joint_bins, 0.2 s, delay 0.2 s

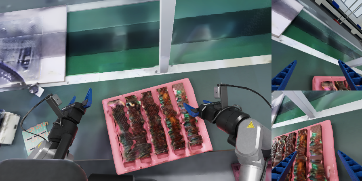R joints 2 -45 -17 -87 91 -66 60, 373 -360 103, 53 51 -68, 23 -85 -47, 101. L joints 7 22 -36 -123 -34 44 4, 401 113 141, 91 -10 -41, 16 -81 56, 101. Camera 155 -200 987, 30 10 -95, 2 -100 -9

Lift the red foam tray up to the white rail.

127 128 129 130 128 128 127 255 125 128 125 126 139 135 131 255
